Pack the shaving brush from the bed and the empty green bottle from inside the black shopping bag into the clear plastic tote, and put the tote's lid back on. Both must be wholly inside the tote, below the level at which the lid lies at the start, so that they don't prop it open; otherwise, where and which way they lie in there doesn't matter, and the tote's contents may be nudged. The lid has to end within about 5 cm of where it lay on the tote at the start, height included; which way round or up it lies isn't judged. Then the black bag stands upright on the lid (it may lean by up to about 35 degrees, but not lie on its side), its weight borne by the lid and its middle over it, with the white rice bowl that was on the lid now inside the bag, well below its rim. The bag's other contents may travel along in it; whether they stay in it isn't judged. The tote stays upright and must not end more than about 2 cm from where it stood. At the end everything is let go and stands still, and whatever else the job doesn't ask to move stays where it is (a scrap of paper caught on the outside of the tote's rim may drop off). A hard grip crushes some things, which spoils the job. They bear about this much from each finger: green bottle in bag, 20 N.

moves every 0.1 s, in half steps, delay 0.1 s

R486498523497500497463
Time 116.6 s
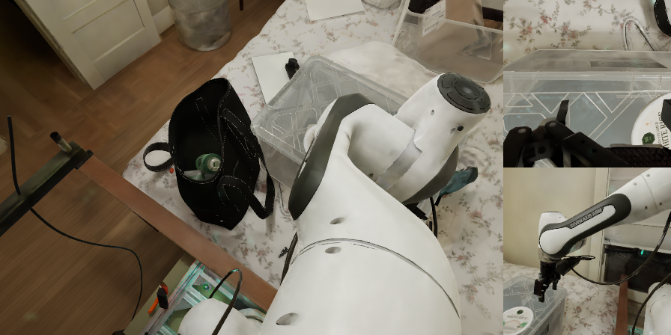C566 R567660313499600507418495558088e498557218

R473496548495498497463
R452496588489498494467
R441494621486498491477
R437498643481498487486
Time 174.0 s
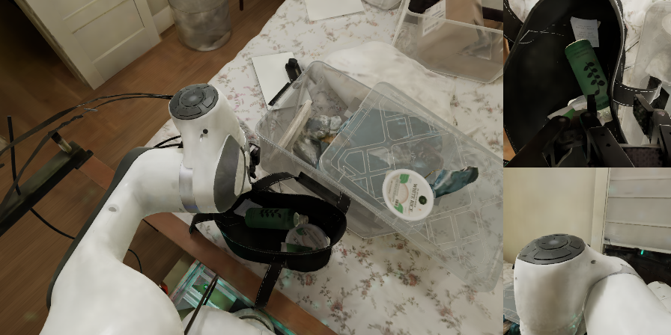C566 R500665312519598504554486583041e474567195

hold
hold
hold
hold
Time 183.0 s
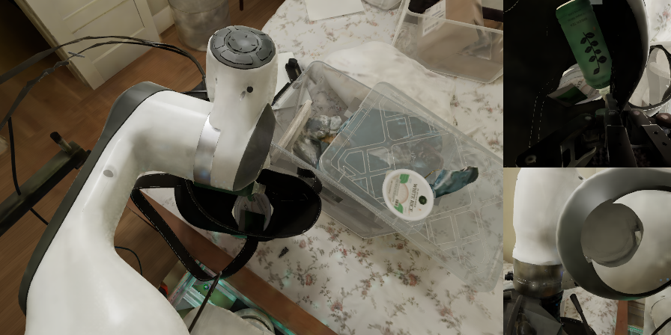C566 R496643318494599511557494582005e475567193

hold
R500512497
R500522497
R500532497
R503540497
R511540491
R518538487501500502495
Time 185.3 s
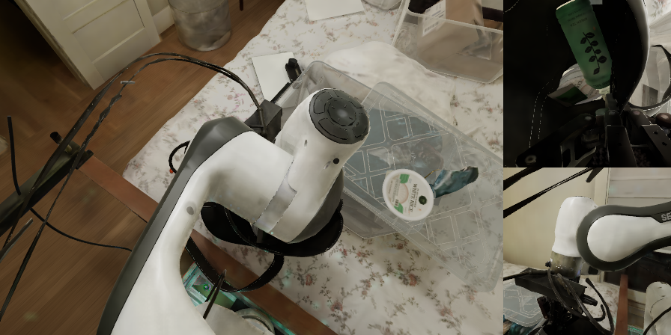C566 R514649308486597519559493580005e474571187

R491504484
R492502488
R495500494
R496498498
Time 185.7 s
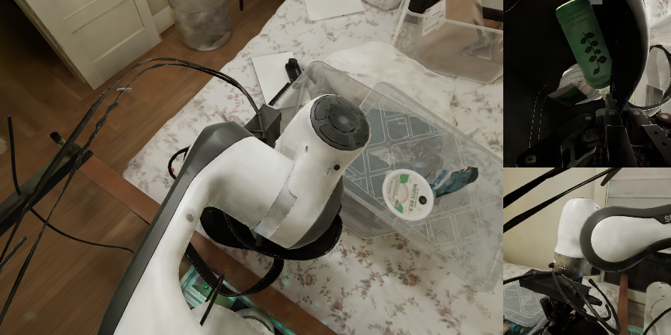C566 R513650306485597518558494581005e473572185

hold
hold
hold
hold
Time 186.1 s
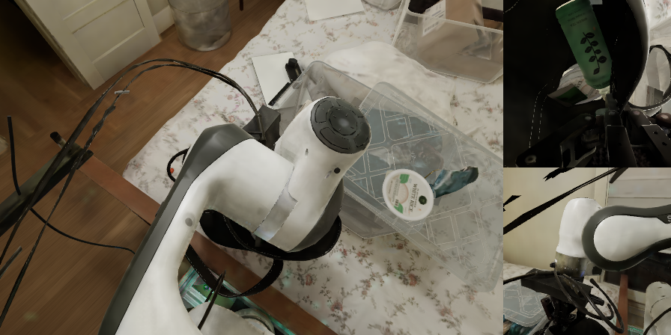C566 R513650306485597519558493581005e473573185

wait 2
R488490511500500503495
R476478518
R454478535501500504495
R439480548
R427488559
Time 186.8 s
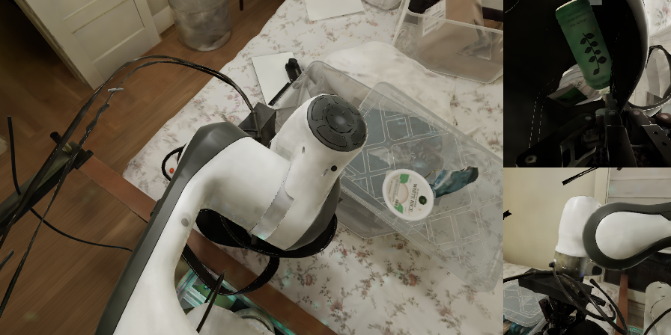C566 R510649307483597520557493582005e474572184

R423494564498504501495
R430498566
R437500568
R452506561503504500495
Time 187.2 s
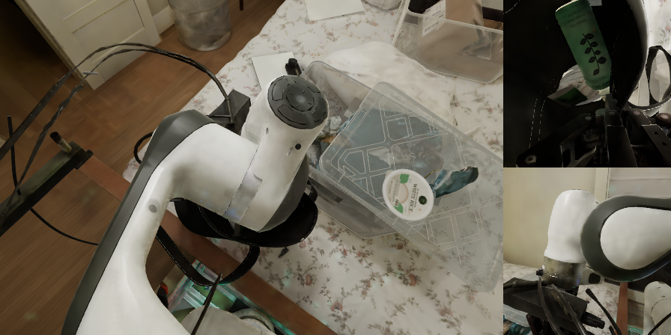C566 R497647314481596519556494583005e476571186

R464514553
R494514529504504505495
R519512510507506508495
R540508494509506511495
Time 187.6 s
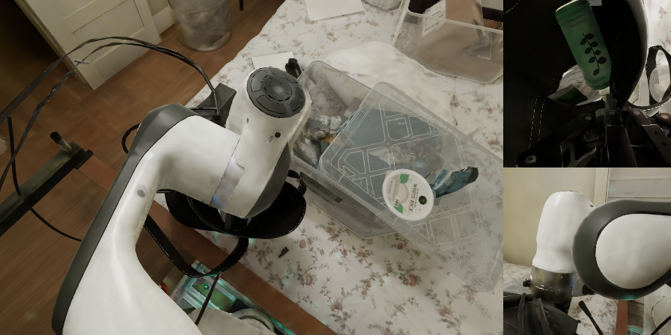C566 R492649318480596520556495583005e477569189

R555508481513504512495
R561510470515502514495
R562512464515502514495
R559512461516502512495
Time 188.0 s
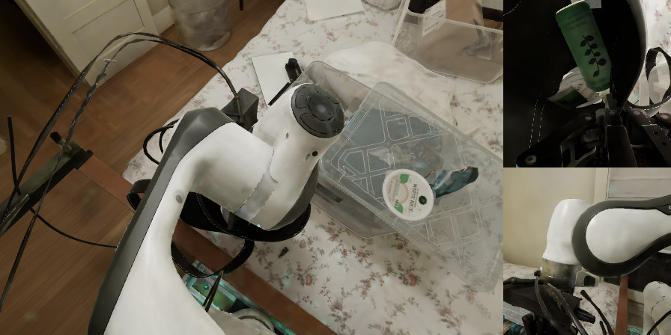C566 R498649316474594523558496582005e479569188

R556514461515502514495
R551514464512502511495e479520479
R543512467511502509495e477516486
R527510476507502505495
